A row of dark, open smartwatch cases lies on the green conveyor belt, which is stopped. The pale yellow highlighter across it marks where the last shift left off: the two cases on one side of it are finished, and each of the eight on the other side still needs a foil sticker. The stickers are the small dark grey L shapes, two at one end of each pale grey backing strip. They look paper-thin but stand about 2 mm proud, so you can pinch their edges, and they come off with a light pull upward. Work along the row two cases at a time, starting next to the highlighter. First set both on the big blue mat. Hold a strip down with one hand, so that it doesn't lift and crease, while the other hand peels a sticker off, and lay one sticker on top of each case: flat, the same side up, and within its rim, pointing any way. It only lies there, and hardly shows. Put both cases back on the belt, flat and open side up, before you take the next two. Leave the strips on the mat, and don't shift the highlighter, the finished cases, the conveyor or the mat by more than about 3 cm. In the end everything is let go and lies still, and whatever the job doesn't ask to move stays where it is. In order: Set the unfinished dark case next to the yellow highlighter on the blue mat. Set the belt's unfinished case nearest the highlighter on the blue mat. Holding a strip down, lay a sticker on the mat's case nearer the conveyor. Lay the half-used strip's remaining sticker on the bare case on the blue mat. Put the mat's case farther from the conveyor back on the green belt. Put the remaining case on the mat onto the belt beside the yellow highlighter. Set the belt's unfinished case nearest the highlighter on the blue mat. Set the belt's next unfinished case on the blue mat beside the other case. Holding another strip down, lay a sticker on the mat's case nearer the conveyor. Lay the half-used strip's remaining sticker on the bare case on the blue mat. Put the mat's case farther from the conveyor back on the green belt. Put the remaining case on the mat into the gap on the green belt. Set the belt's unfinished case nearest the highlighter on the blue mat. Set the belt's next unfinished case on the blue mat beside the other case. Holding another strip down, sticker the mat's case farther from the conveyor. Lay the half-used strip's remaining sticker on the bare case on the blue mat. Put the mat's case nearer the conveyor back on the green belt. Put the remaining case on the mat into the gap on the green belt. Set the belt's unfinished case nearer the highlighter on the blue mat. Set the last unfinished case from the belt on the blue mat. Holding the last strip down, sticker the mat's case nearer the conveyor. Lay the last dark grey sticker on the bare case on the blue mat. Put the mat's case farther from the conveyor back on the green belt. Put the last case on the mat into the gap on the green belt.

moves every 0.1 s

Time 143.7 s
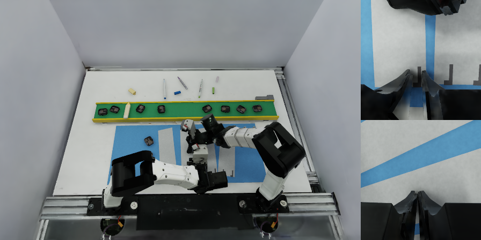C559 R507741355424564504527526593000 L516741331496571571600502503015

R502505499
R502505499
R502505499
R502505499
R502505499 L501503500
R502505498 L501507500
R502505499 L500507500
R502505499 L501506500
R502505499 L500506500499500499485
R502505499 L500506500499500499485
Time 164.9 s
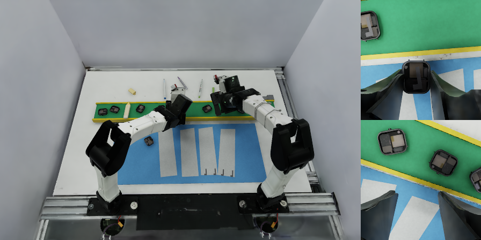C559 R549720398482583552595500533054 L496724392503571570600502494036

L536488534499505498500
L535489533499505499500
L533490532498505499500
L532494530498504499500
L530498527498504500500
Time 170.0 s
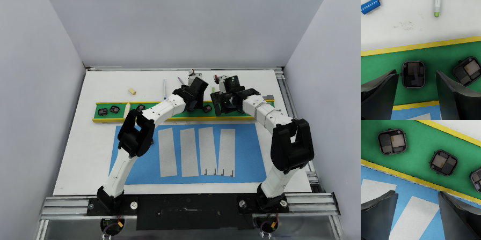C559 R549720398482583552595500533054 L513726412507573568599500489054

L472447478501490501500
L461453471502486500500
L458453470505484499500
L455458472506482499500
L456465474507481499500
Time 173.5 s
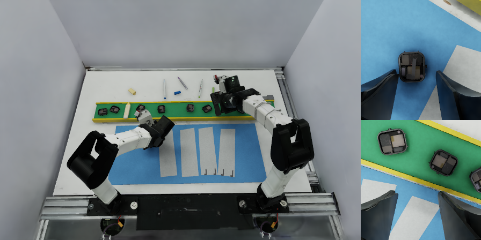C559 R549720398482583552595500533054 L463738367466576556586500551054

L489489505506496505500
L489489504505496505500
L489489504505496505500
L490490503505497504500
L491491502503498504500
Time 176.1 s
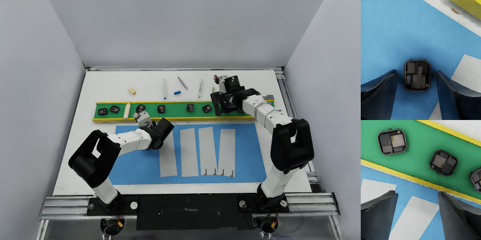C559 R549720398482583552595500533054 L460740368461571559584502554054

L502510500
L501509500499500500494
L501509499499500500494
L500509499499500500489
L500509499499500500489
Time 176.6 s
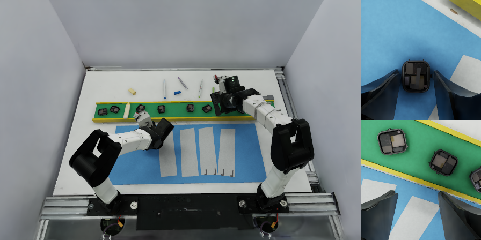C559 R549720398482583552595500533054 L460741369461571559584501554045

L500508499499500500489
L501505499500500500489
L500503499500500500489
L500503499499500500489
L500503499499500500494
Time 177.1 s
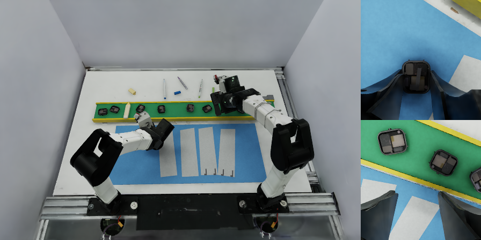C559 R549720398482583552595500533054 L461742369461571559584501554036

L500503499499500500494
L500499499499500500494
L500495499499500500504
L500479500
L501464501
L510447511499502500500
L521433525502503498500
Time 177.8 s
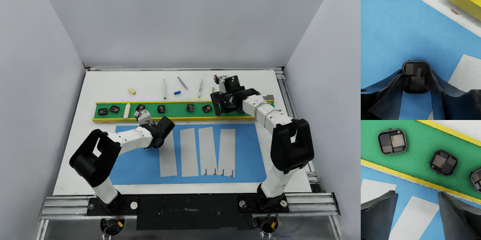C559 R549720398482583552595500533054 L460739368459572557584505554036

L528439534502504497500
L527454533500505499500
L524474529496506502500
L516487518495506503500
L519489521496506502500
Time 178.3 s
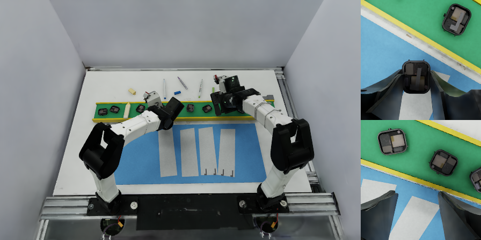C559 R549720398482583552595500533054 L472725383463570561586500551036

L522487525498506501500
L529485535499506500500
L524487528499506499500
L522487526499506499500
L523486527499506499500
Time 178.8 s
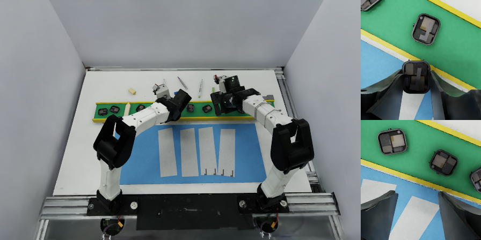C559 R549720398482583552595500533054 L480725394466571561588502547036

L529484535500507499500
L524485528500506499500
L522489526499506500500
L522491525498506500500
L524490528499506500500
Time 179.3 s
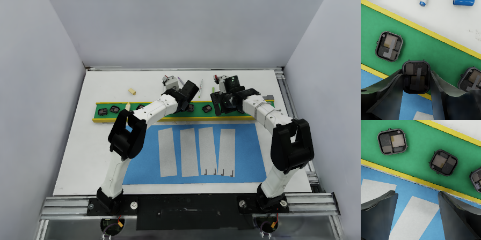C559 R549720398482583552595500533054 L490726407469571564590501543036

L518498521499505500500
L510504512498505500500
L506505507499504500500
L506497507500503499500
L507495507502503498500
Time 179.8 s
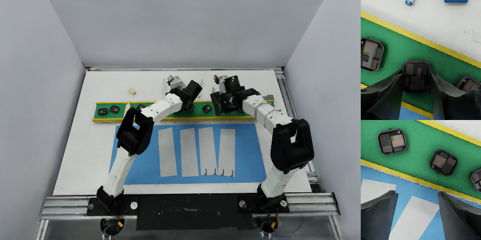C559 R549720398482583552595500533054 L492732410469572562591504541036

L507494507502503497500
L507494507503503497500
L505498505502502497500
L504501503501502498500
L504501503
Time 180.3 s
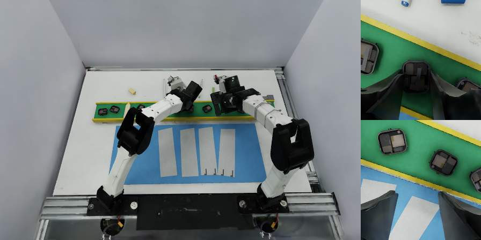C559 R549720398482583552595500533054 L493733411470571563591503541036

L503502503
L503504503
L503504503
L503503503
L503503503
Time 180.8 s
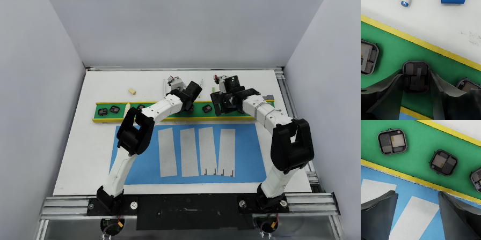C559 R549720398482583552595500533054 L493733411470571563592503540036

L504504503
L503504503
L503503503
L503503503
L503504503
L503504503
L503504503
L504504503
L503504503
L503504503
L502502501500502498490
L501500500
L500500500500502498519
L501500500500502498519
L501500500500502499517
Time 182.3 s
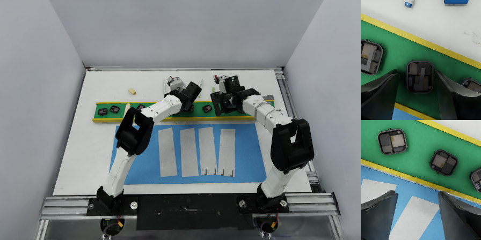C559 R549720398482583552595500533054 L492733410469571564592504540051

L505501502500501497500
L506501502500501496500
L506501502500501496500
L506501502500502496500
L506496502500502496500
L506492502500502496500
R498500502499500500500 L506477502500501496500
R497500503498499500500 L506462502500501496500
R497500504 L506458502500502496500
R488499512494495498505 L506450501501502496500
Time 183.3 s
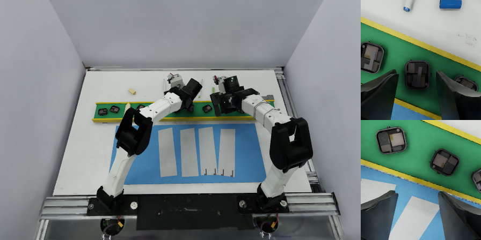C559 R549721397483584551595500533054 L493729411470571564592503540054

R479496521490492496505 L503449497500503498500
R470496529487488495506 L506452489500508498500
R465502525483485493500 L510453485501513497500
R474505507484486494500 L509461483501513497500
R482512498484488494500 L514462479503518496500
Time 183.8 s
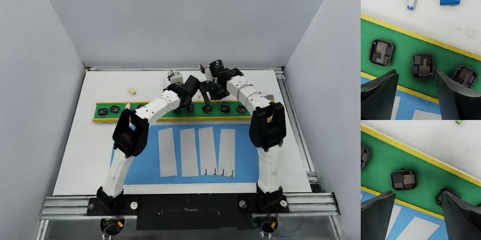C559 R538721413483589541591499541061 L492723408472573563593506535054

R489516490485490494500 L523463476505523494500
R492516494490493496500 L529467471505528493490
R494520493493494497500 L534467471506531491490
R496515489495495499500 L536467474507532490483
R497510492497496500500 L535468475508532490489
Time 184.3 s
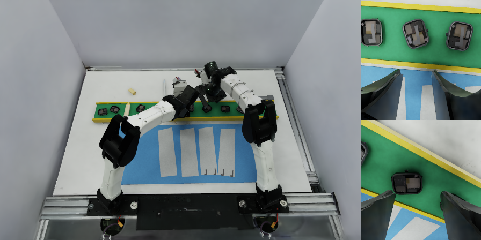C559 R536728412485594530588499547061 L496723396490575566599505510042

R496506494498497500500 L536469476508533490483
R495502497499497501500 L537470475508533489489
R495500498500497501500 L538470474507533489483
R495500498499497501500 L538470473507533489490
R495500498499497501500 L538470472507534489485
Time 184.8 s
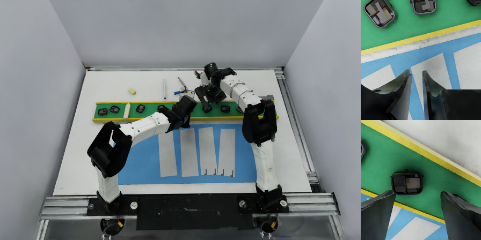C559 R537729411486595529588499547061 L504724384518575564596499474015

R495500498499497501500 L537471470506534489491
R496500498 L536472469506534489486
R496500498 L536473469506534489493
R498500499 L536475468506534489500
L536477467505534488500
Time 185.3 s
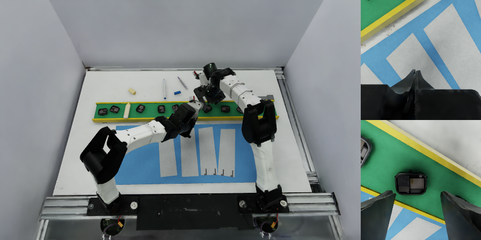C559 R535729410484595528587500549061 L511726372541574552582494444000

L537477467505534488500
L536477466504535488500
R500498501 L535475467505534488500
R500497501 L533473468505531488500
L529472473505527488500
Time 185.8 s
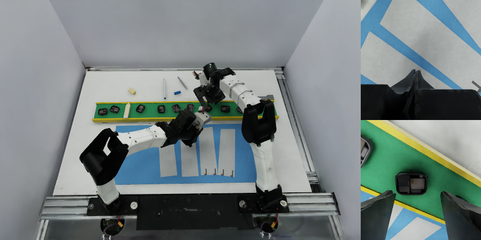C559 R535729410484595527587500550061 L518729362559573534561488421000

L527470476504524489500
L524469480504521489500
L522470483504518490500
L520471486504515490500
L518472489504513491500
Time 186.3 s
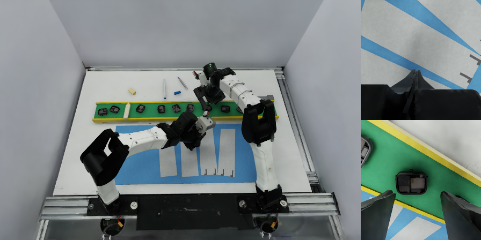C559 R535729410484595527587500550061 L522728356565572524548485413000

L516473491504511491500
L515477493505510492500
L514480494504508492500
L514481495504508492500
L513482494504507492500
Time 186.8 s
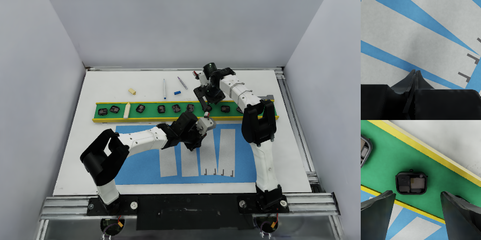C559 R535729410484595527587500550061 L522728356567571522545485412000

L513483494504507492500
L513483494503507493500
L513481495503507493500
L514480496503507493500
L513480496504507493500
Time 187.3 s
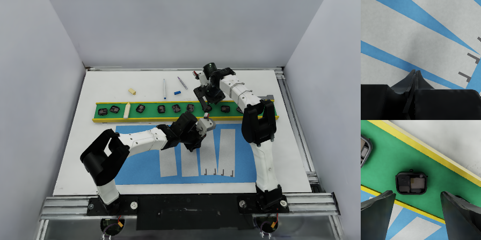C559 R535729410484595527587500550061 L522729356567571522545485412000

L513480496504507493500
L512481496503506493500
L510482498503504495500
L506484500502502496500
L504486502502501497500
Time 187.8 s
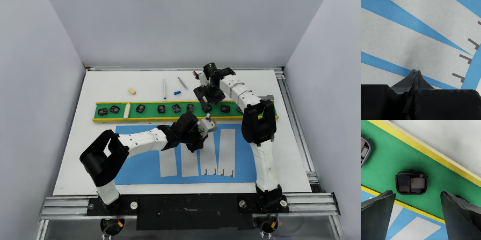C559 R535729410484595527587500550061 L525727354571568519539485409000

L503489503502500498500
L502493503
L501497503
L500500502
hold
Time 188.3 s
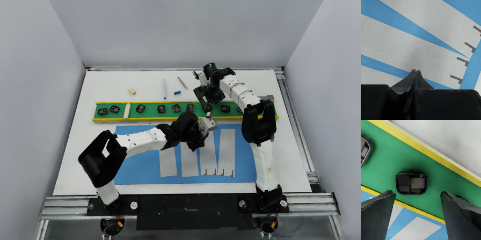C559 R535729410484595527587500550061 L526724354573566520538485408000

hold
L499501501
L499502501
L499502501
L498502500
L498503500
L498503500
L499502500
L499502500
L499502499
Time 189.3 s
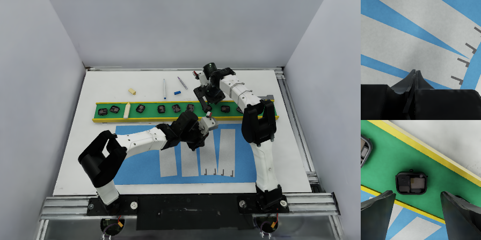C559 R535729410484595527587500550061 L526724355573565520538486409000

L499502499
L499502499
R500499500 L499502499
L499502499
R500498500
R496498500
R493498500500499500500
R493499500
R493503498
R494506497498499499500
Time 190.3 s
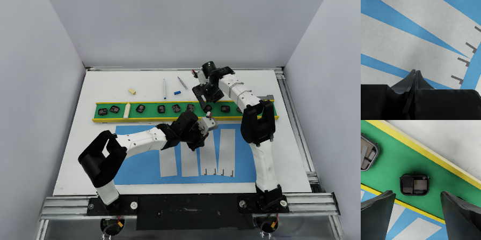C559 R533727411483594529586500551061 L526724355573566520538486409000

R497507497
R498507497
R499506497
R499505498
R499505498
R499505498
R499505498
R499504498
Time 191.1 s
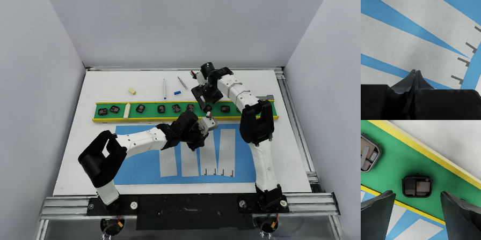C559 R532729411483595528586500551061 L526724355573566520538486409000

R500503498
R501502499
R501501499
R501501499
hold
R501501499
hold
R501501499
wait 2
R501502499
R501505499
R501508499
R501512501
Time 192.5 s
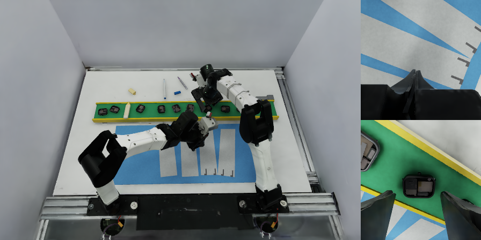C559 R533731409484595525586501551061 L526724355573566520538486409000

R500513504
R498511507503500501500
R498509508504500502500
R498504509504500502500
R498504509504500502500
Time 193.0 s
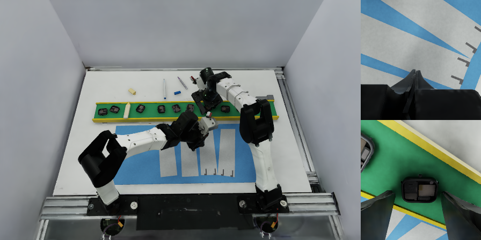C559 R533735408485596524586501551061 L526724355573566520538486409000

R498504509504500502494
R497504509504500502494
R498504509504500502489
R498504508503500502489
R498504507503500501489
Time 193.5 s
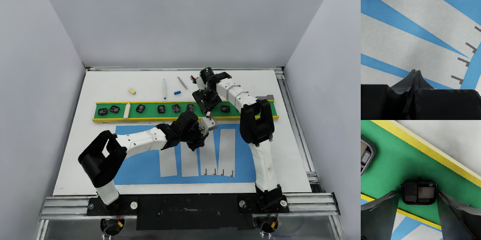C559 R533735409484595526586500551048 L526724355573566520538486409000

R499504505502499501489
R499504504501499501489
R500505503501500500489
R499505503501500500494
R499505503501499500494
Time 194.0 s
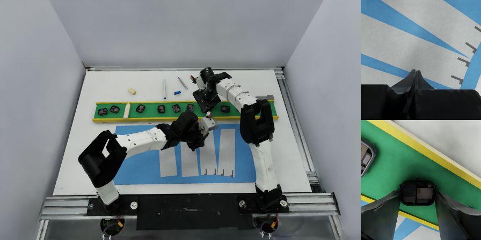C559 R533735409484595527586500551044 L526724355573566520538486409000

R500497503501500500494
R500490503501500500504
R501468502
R502447502501499500500
R509435492501496500500
R518435480500493500500
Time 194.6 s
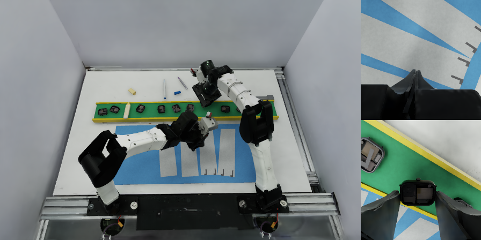C559 R532725411483594529586500551044 L526724355572566520538486409000

R529457462497490499500
R535464455498487499500
R537468456501486501500
R535471463504485503500
R530476469506484504500
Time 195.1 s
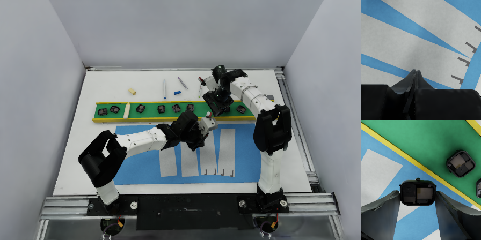C559 R546720394484597520580500561044 L526724355572566520538486409000

R527481471506483505500
R517482482506486505500
R517483482506486505500
R518484480506486505500
R524487470505485504500
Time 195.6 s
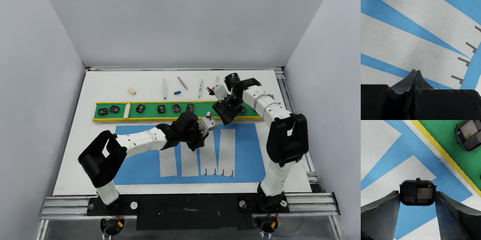C559 R555721383481597517571502571044 L526724355572566520538486409000

R519484478505487504500
R518487480506487505500
R518493479505486505500
R523501470503485504500
R519496476504487504500
